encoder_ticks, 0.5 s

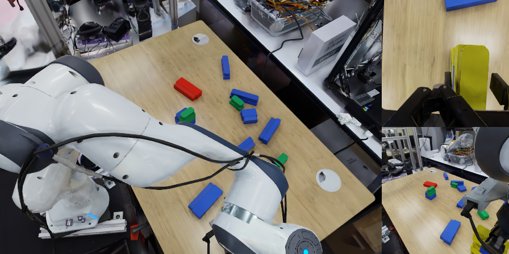R joints -30 11 -13 -114 13 113 27, 416 -337 183, -5 24 -97, 97 23 1, 53. Camera 244 -407 978, 19 50 -85, 94 -35 0
1702,2171,1901,749,2191,3330,2350,53

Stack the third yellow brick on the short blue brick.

1702,2113,1896,837,2160,3186,2385,88
